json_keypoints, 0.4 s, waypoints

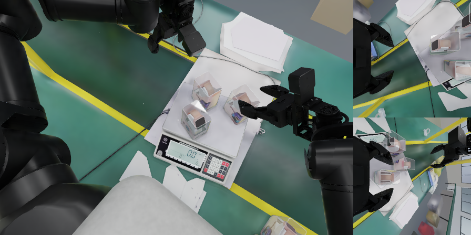R 528 145 267, 9 76 -64, 99 -11 0, 83. L 430 447 273, 1 21 -98, -99 11 1, 84. Camera 154 34 884, 22 29 -93, 80 -61 0
{"right": {"points": [518.2, 53.2, 344.1, 477.4, 150.4, 267.1, 579.5, 139.1, 267.3]}, "left": {"points": [428.7, 421.7, 390.2, 378.7, 452.7, 273.4, 481.9, 441.6, 272.4]}}

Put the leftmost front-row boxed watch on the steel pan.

{"right": {"points": [518.8, 43.8, 342.0, 480.9, 140.3, 262.7, 582.7, 127.3, 264.7]}, "left": {"points": [428.5, 421.7, 390.2, 379.2, 452.5, 273.4, 481.4, 441.6, 272.5]}}
